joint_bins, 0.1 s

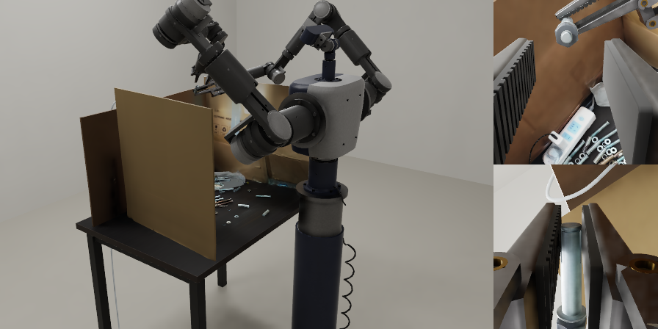R joints 42 83 107 101 112 45 -35, 596 -17 477, 51 83 -23, -56 12 -82, 10. L joints 128 -69 16 100 -95 -46 141, 509 53 545, 68 -50 -53, -68 -70 -22, 33. Camera -712 1445 870, 55 -76 -34, -81 -59 0

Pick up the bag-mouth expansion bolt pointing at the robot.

128 128 128 128 128 128 128 0 129 128 128 128 128 128 131 117
